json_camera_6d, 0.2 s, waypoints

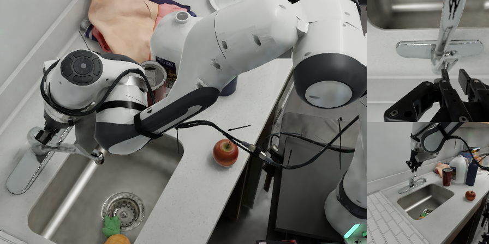R -295 18 1267, -35 33 88, -47 75 -47, 23. Camera 1252, -1 -54 -84
{"arm": {"position": [-0.295, 0.018, 1.267], "rotation": [0.812, 0.573, 0.113, -0.465, 0.751, -0.468], "gripper": 0.023}}

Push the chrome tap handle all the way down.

{"arm": {"position": [-0.270, -0.004, 1.199], "rotation": [0.817, 0.562, 0.125, -0.445, 0.754, -0.483], "gripper": 0.063}}
